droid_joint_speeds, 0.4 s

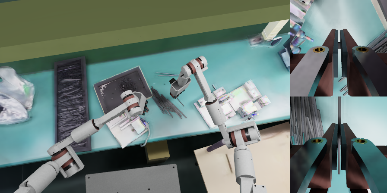R joints 145 -74 -118 -74 37 118 -7, 527 -269 46, 1 1 -100, 52 -85 -1, 3. L joints -125 -111 153 -73 -26 92 -138, 473 -115 39, 5 -24 -97, 93 -34 13, 3. Camera 136 -65 1342, 30 -4 -95, -11 -99 1

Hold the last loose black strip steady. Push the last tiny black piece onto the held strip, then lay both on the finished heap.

[-0.28, -0.17, 0.38, -0.33, -0.40, 0.13, 1.13, 0.98, 0.00, 0.00, 0.00, 0.00, 0.00, 0.00, 0.00, 0.98]
